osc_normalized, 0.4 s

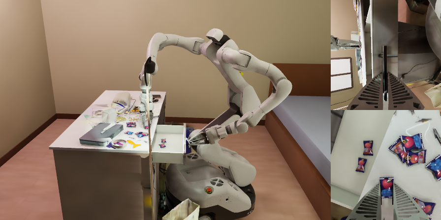R 477 -54 121, 0 -1 -100, 100 -3 0, 30. L 250 159 62, 84 -39 -37, -34 16 -93, 9. Camera 985 1683 896, -33 -88 -34, -94 35 0

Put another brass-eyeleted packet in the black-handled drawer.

[-0.010, 0.003, 0.001, 0.002, 0.008, 0.000, 0.55, 0.000, 0.000, 0.000, 0.000, 0.000, 0.000, 0.91]
